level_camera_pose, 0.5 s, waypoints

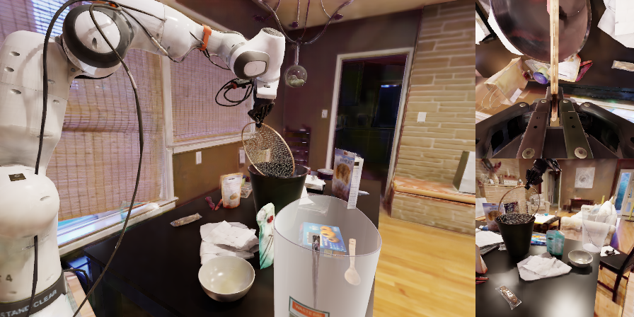R 87 50 941, -4 81 59, -72 38 -58, 9. Camera 531, 0 20 98, 100 -2 0
R522513485496581559428538442009

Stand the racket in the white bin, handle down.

R523513487496580561428540443000
